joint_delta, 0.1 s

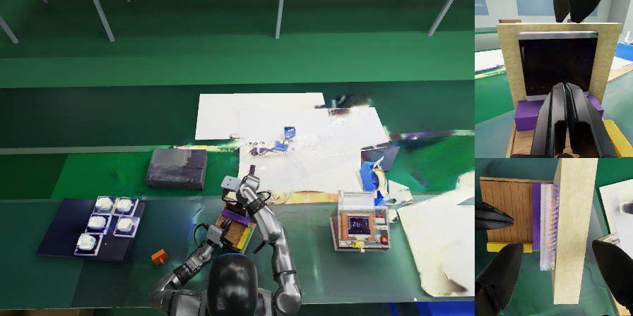R joints -117 -16 85 63 30 56 81, 370 -15 222, 11 24 -97, 92 -40 1, 64. L joints -24 42 -44 -12 -36 -10 14, 316 26 163, 83 -56 3, -56 -83 0, 2. Camera -97 -6 1178, 57 0 -82, -1 -100 -1

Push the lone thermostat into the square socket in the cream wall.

R491489509507495504517501 L506503495498499504498500
